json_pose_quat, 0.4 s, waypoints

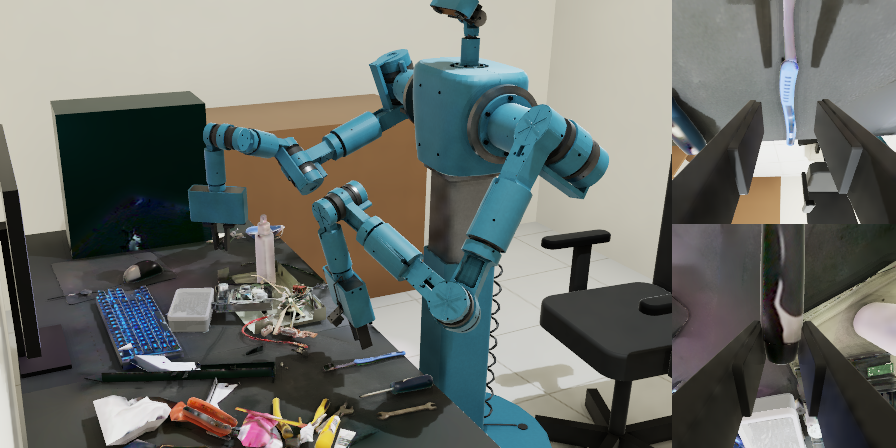R 565 -229 104, -4 -7 -100, -87 49 0, 20. L 382 293 64, -27 1 -96, 0 -100 -1, 33. Camera 939 1681 863, -32 -88 -34, -94 34 0
{"right": {"position": [0.565, -0.229, 0.104], "rotation": [0.036, 0.504, -0.863, 0.020], "gripper": 0.020}, "left": {"position": [0.382, 0.293, 0.064], "rotation": [0.004, -0.991, 0.000, 0.137], "gripper": 0.033}}

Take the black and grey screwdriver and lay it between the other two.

{"right": {"position": [0.567, -0.207, 0.122], "rotation": [0.032, 0.743, -0.668, 0.038], "gripper": 0.000}, "left": {"rotation": [0.004, -0.990, 0.000, 0.138], "gripper": 0.034}}
